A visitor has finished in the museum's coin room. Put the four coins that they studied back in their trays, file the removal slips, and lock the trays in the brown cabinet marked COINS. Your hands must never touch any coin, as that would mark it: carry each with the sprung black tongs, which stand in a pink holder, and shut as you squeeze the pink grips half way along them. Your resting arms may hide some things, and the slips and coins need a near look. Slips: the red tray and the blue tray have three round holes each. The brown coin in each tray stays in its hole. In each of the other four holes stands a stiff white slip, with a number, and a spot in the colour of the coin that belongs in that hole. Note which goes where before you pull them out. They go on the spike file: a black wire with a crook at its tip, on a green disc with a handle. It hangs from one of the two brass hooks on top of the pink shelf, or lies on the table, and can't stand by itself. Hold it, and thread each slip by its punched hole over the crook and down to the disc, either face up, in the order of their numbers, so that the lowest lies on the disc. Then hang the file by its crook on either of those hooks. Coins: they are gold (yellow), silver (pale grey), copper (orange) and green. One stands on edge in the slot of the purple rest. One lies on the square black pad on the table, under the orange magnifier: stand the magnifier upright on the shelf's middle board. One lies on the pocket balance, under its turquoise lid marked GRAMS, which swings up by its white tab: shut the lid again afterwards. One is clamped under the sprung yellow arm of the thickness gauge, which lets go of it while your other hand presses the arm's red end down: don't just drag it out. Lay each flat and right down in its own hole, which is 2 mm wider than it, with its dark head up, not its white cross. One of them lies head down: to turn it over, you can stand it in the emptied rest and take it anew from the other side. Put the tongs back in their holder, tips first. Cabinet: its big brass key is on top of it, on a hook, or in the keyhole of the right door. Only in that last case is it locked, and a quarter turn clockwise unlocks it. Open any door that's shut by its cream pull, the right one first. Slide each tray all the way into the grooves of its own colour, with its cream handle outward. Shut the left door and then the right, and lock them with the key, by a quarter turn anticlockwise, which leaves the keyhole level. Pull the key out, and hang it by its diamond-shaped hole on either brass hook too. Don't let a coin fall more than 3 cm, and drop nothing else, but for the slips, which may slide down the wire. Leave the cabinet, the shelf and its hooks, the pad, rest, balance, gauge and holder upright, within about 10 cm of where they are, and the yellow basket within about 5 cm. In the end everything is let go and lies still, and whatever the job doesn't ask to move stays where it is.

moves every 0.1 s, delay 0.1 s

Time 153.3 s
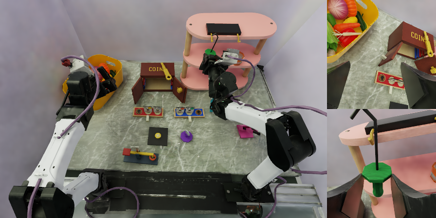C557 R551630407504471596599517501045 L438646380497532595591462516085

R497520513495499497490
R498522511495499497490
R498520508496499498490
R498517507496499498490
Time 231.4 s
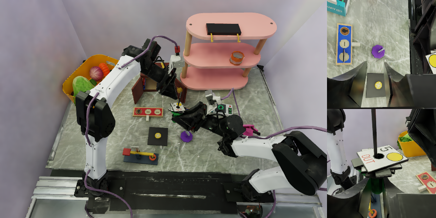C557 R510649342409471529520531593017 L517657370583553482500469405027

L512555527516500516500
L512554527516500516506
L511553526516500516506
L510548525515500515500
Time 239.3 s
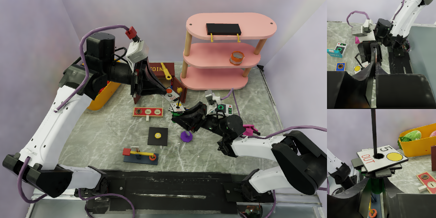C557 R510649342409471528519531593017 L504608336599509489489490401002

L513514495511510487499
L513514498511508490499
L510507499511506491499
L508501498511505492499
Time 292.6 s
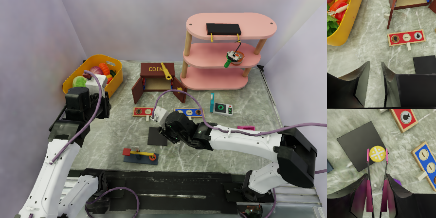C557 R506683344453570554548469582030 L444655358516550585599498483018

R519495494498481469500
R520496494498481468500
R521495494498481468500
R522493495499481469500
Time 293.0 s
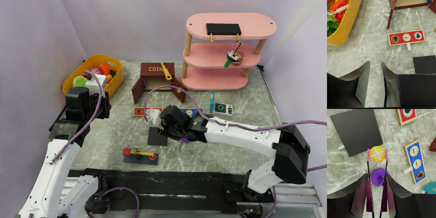C557 R509681344465581546526461588030 L444655358516550585599498483018

R522493495499482469500
R523492495500482468500
R523492496500482468500
R523492496500482468500
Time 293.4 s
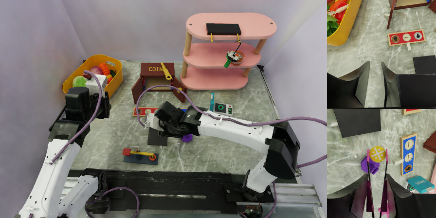C557 R513680345480589542504458591030 L444655358516550585599498483018

R523491495500482468500
R523491495500481468500
R523491495500481468500
R523493496500481467500
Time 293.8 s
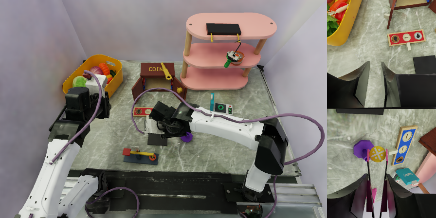C557 R517679345496592539481461590030 L444655358516550585599498483018

R522494496500482467500
R522498496500482467500
R522500497500482467500
R519502497500485474500
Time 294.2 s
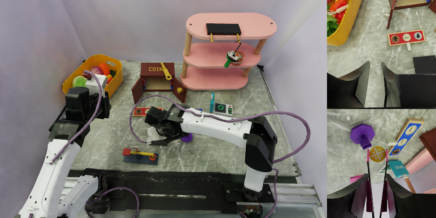C557 R521682345514591539459469586030 L444655358516550585599498483018

R514502497500488480500
R511502497500492486500
R511504496500493488500
R511508495499494488500
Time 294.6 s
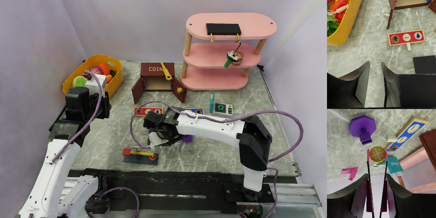C557 R522683346520589541451473583030 L444655358516550585599498483018

R510509494499494489500
R507508495499495490500
R506506495499495491500
R505503495499496492500
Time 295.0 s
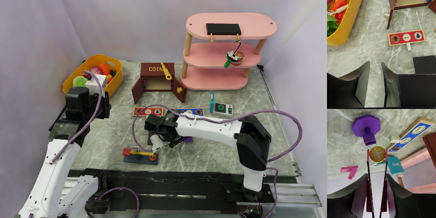C557 R524686345523588541449475582030 L444655358516550585599498483018

R505501495499496492500
R506499495499496492500
R506499495499496492500
R506499495499496492500
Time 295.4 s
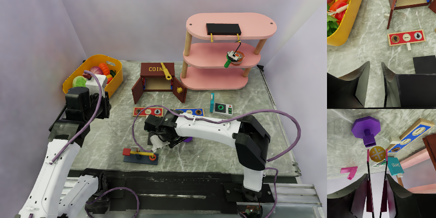C557 R524686345523588541448475582030 L444655358516550585599498483018

R505499495499497493500
R506499496499498494500
R506498498499499496500
R504497499
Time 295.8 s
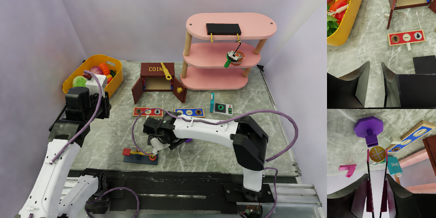C557 R524687344526587542445478580030 L444655358516550585599498483018

R502498500
hold
hold
hold
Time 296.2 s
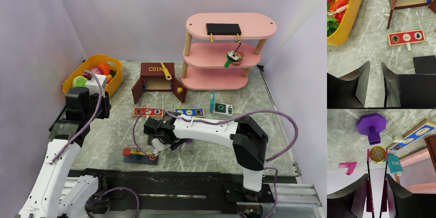C557 R525686344527587541444480580030 L444655358516550585599498483018

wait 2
R500501501
R501503501
R501505501501500501500
R502507501
R501507501
R499504502
R498502502
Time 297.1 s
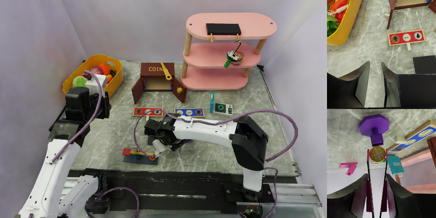C557 R526688344528587541443481580030 L444655358516550585599498483018

R498501502
R498501502
R498501501
hold
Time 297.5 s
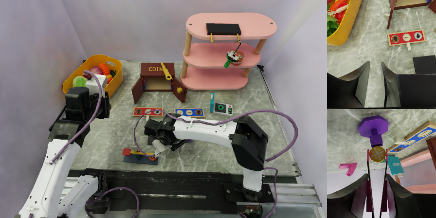C557 R525688344528587541443480580030 L444655358516550585599498483018

hold
hold
R500498501
R500498500
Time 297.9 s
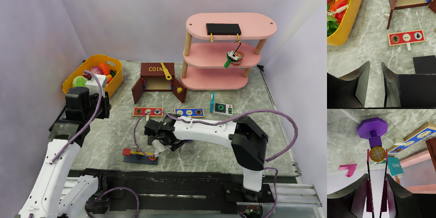C557 R525689344527587542444479580030 L444655358516550585599498483018

R500498500
R500498500
R501498500
R501498500
R501498500
hold
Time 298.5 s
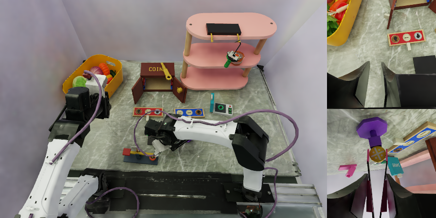C557 R525688344526587542444479580030 L444655358516550585599498483018

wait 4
R501501500
hold
hold
hold
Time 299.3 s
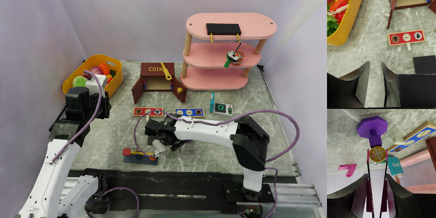C557 R525688344527587542443479580030 L444655358516550585599498483018

hold
R500501501
R500503501
R500503501
R500503501
R500502501
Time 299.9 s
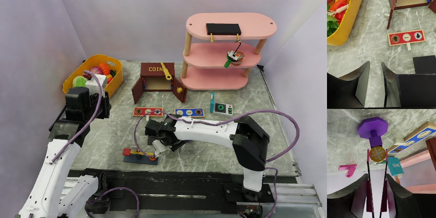C557 R526689344526587542443479580030 L444655358516550585599498483018

hold
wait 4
R501502501
R501502501
R501502501
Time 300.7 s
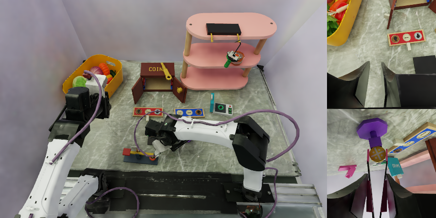C557 R526689344526587542443479580030 L444655358516550585599498483018

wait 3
R500503500
R500504500
R500506500
R500506500
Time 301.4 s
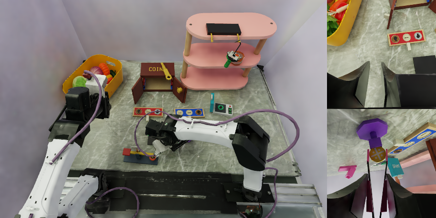C557 R526690344526587542443478580030 L444655358516550585599498483018

R499505500
R499504500
R499503500
R500503500
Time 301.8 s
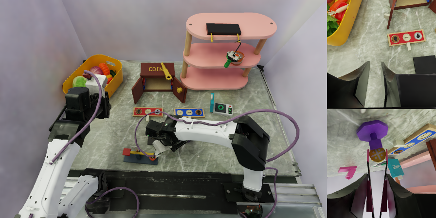C557 R526690344526587542444478580030 L444655358516550585599498483018

R500503500
R500503500
R500503500
R500503499
R500503499
R500503499
R500502500
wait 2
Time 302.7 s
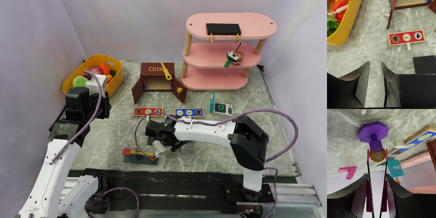C557 R526691344526587542443479580030 L444655358516550585599498483018

hold
hold
R500500500501500500505
R500500500501500500505
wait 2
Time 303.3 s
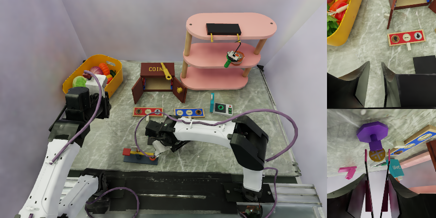C557 R526691344526587542443478580036 L444655358516550585599498483018

hold
hold
R498494497
R495488496
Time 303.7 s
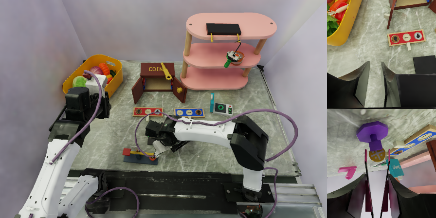C557 R526691344527586542443479580036 L444655358516550585599498483018

R494474493499505502500
R492461490498510504500
R496462490497516508500
R506473489495521509500
R516488487492525508500
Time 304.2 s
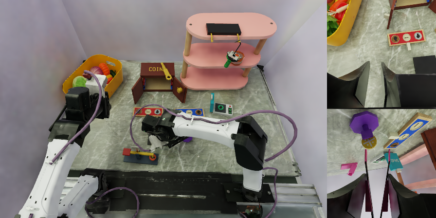C557 R523682344525587542453474584036 L444655358516550585599498483018

R517492489492527510500
R514491492493529512500
R511492492493529513500
R508491491493529513500
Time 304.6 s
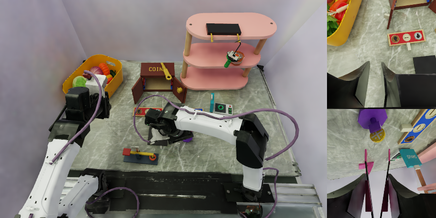C557 R528681344528591531477475594036 L444655358516550585599498483018

R506492490493529513500
R505492490493530513500
R504493490493530512500
R503493490493530512500
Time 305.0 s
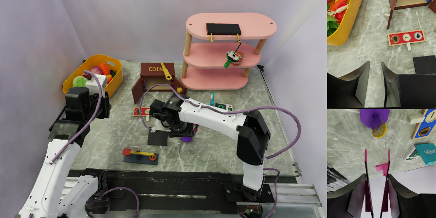C557 R531681343526594521504477597036 L444655358516550585599498483018

R502493490493530512500
R502494489493530512500
R501494489493530512500
R500493490493530512500
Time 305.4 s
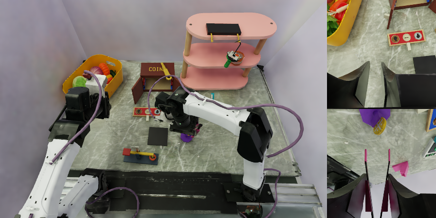C557 R534681343522597512532482593036 L444655358516550585599498483018

R499491490493530512500
R499490491493530512500
R498488491493530513500
R497487492493530513500
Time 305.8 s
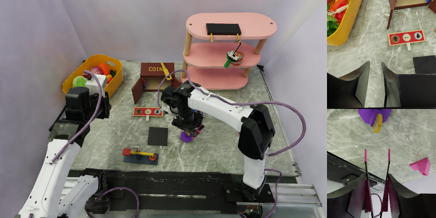C557 R536683342517598502557488581036 L444655358516550585599498483018

R496486492493530513500
R496484492493530513500
R495483492493530513500
R495482492493530512500
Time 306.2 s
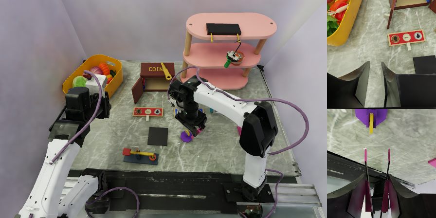C557 R537683343510599494578496563036 L444655358516550585599498483018

R495481493493530512500
R494481493493530512500
R494481493493530512500
R494480493492530512500
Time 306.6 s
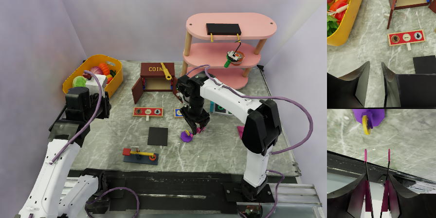C557 R538682343501599488592504540036 L444655358516550585599498483018

R493481493492530512500
R492481495491529512500
R491481496491529512500
R490481497491529512500
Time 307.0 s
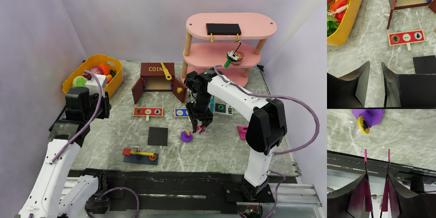C557 R539681344492598483599510513036 L444655358516550585599498483018

R490481498491530512500
R490480499492530512500
R489480501492530513500
R489479502492530513500
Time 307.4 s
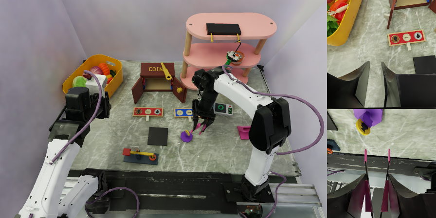C557 R539680344484596479598514489036 L444655358516550585599498483018

R488479503492529513500
R488480504492529513500
R488480505492529513500
R489480506492529513500
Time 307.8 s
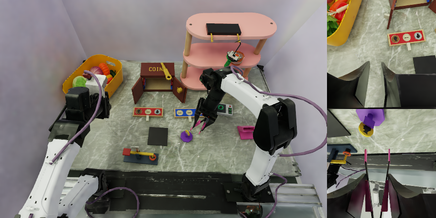C557 R539679345472593478589517458036 L444655358516550585599498483018

R490480508491529513500
R490482510491529513500
R491484511490529514500
R491494511491526514500
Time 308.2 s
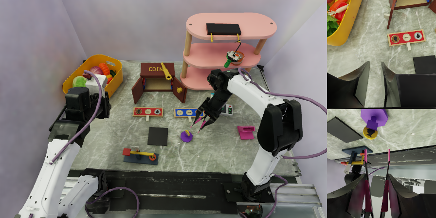C557 R540680347462590479574516435036 L444655358516550585599498483018

R491502511492524513500
R490508509496517512500
R488508508499511511500
R488505507501507510500
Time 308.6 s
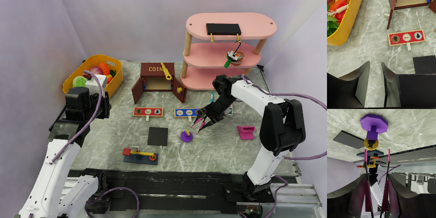C557 R540687348455587480560513421036 L444655358516550585599498483018

R489498507502504509500
R490498506502503509500
R491498505501502508500
R492500502500502508500
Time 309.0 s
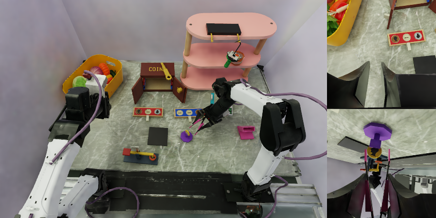C557 R540690349453587483559516421036 L444655358516550585599498483018

R492500502499502507500
R492501502499502507500
R492501502498502507500
R493502501498502507500
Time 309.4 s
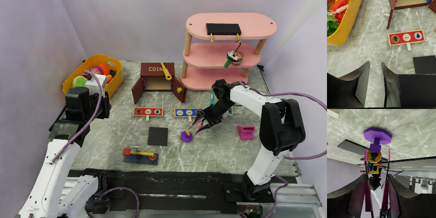C557 R540692349453587484558517421036 L444655358516550585599498483018

R493499501498502507500
R493496501498502507500
R492493501498502507500
R493492501498502507500
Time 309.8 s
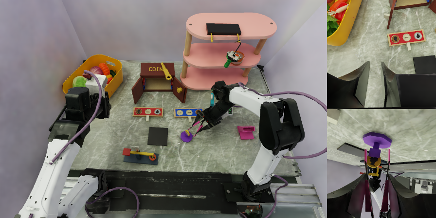C557 R540694350453587484558517421036 L444655358516550585599498483018

R493492500498502507500
R493492500497502507500
R494493500497502506500
R495494500498501505500
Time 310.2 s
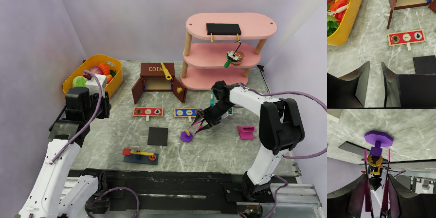C557 R539693350450585484557518420036 L444655358516550585599498483018

R497496500499500503500
R498498500
hold
hold
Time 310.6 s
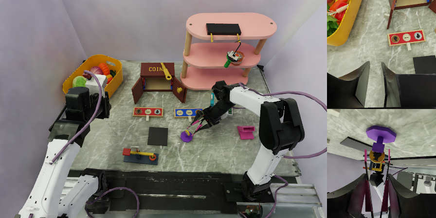C557 R538692350447583483556519419036 L444655358516550585599498483018

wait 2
R498499499
R495499498
R495499497
R494499496501500500500
R492499494
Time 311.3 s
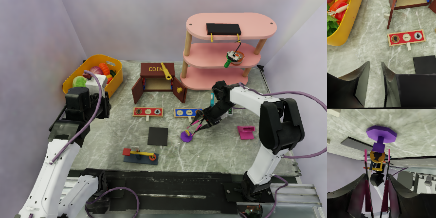C557 R537692350447583484555519419036 L444655358516550585599498483018

R492499492
R492498492
R493496493
R495496494
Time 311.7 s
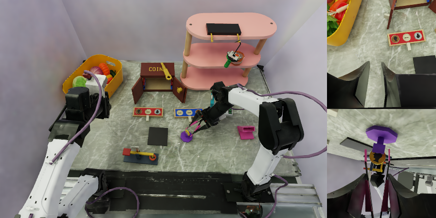C557 R536693349447583483555519418036 L444655358516550585599498483018

R496496494
R497495495
R497495495
R497494495
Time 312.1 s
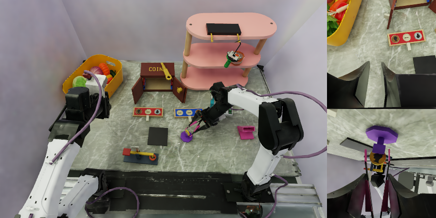C557 R536693349447583483555518418036 L444655358516550585599498483018

R498495496
R499494498
R500496499
hold
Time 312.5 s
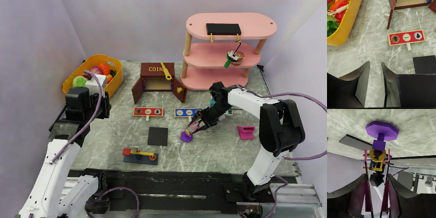C557 R535692348447583484555520419036 L444655358516550585599498483018

hold
R501502499
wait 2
R500501500500500500492
R500501500500500500492
R500501500500500500494
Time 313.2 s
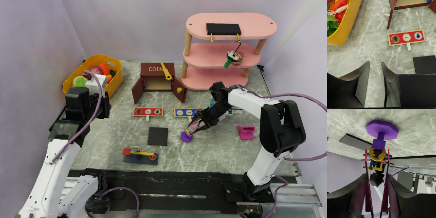C557 R535692348447583484555520419030 L444655358516550585599498483018

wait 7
R500494500
R500487500
R497473504504497497500
R494460509508494494500
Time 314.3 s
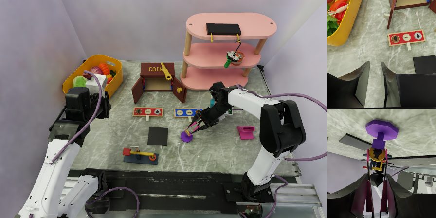C557 R535691347447583483555519419030 L444655358516550585599498483018

R489459515514490490500
R488467518519488487500
R490483516520487484500
R491494517520487482500
